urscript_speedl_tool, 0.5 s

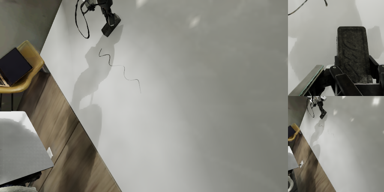R -252 -32 878, 36 58 73, -75 -29 60, 49. Camera 537, 16 24 96, 84 -55 0

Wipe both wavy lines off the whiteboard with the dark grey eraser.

speedl(in_tool([0.095, -0.008, 0.075, -0.01, 0.00, 0.02]), a=5)
rq_move(230)
